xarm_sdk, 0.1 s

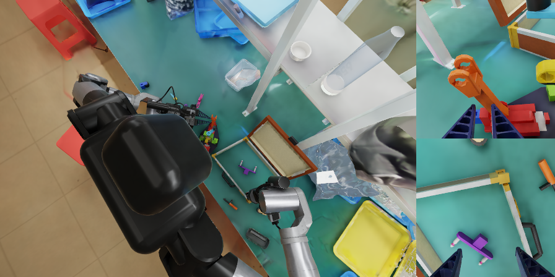R 271 -254 155, 0 0 -100, -96 29 0, 54. L 307 154 78, 72 -64 -29, -70 -67 -26, 18. Camera 118 -109 1044, 13 19 -97, 81 -58 0
right.set_servo_cartesian([270.9, -254.3, 154.9, 179.9, 0.0, -107.1])
right.set_gripper_position(445)
left.set_servo_cartesian([306.9, 153.7, 78.5, -138.3, -67.3, -85.6])
left.set_gripper_position(147)

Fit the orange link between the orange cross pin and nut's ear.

right.set_servo_cartesian([270.9, -254.3, 155.0, 179.9, 0.0, -107.1])
left.set_servo_cartesian([308.3, 158.6, 77.6, -137.2, -66.7, -86.2])
left.set_gripper_position(137)
